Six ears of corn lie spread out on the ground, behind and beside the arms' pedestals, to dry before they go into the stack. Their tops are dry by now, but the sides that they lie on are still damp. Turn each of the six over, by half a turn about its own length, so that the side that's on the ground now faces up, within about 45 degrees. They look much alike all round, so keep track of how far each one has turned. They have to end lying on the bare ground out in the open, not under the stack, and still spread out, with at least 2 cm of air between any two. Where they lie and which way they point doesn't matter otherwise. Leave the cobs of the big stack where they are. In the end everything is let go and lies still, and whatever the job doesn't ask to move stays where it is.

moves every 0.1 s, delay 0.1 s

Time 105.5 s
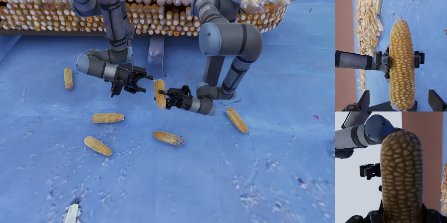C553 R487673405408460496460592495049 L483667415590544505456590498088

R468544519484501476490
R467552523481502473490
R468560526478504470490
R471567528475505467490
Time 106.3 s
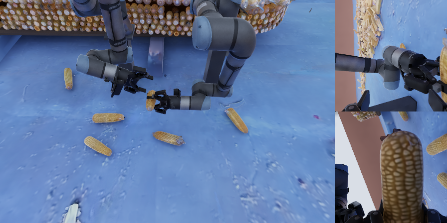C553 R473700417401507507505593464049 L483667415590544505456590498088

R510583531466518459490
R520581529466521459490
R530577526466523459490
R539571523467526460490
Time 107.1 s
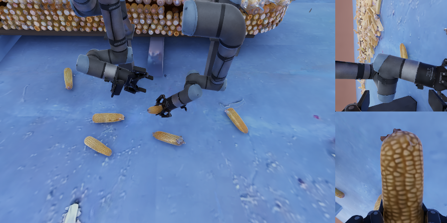C553 R484737430434574515531544416049 L483667415590544505456590498088

R565531503477530464490
R564522499479530466490
R562514497482528468490
R558507495484527470490
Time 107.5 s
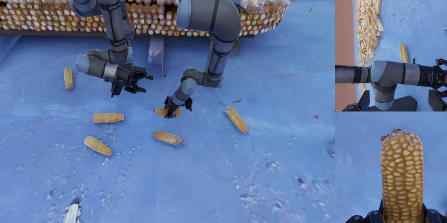C553 R500746431463592511518518403049 L483667415590544505456590498088

R553502494486524473490
R547498493489521476490
R540496493491518480490
R532495494493514484490
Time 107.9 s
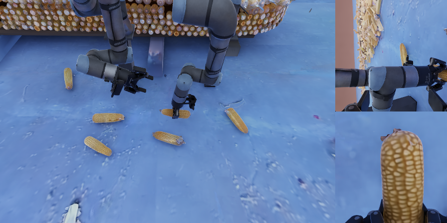C553 R513748430487599505500505400049 L483667415590544505456590498088

R522496496495510489490
R514496497497507493490
R508497498498504496490
R504498498499502498490
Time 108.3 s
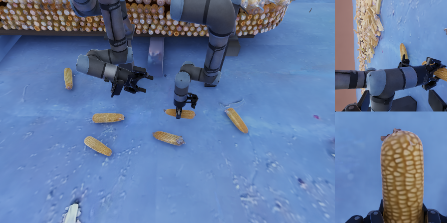C553 R519747429499600501491501400049 L483667415590544505456590498088

R501498499
hold
hold
hold
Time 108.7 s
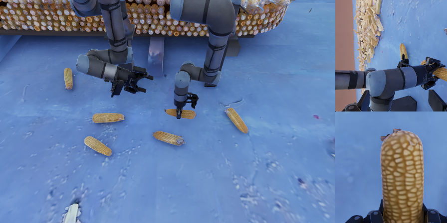C553 R520747429500600500489500401049 L483667415590544505456590498088

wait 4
R500518499
R500549499
R500566500
R501559501
R501543502
R501525502
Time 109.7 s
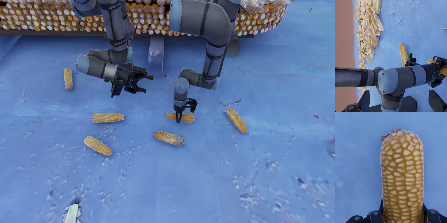C553 R520758428500600500489500401049 L483667415590544505456590498088

R501514502
R501507501
R501504501
hold
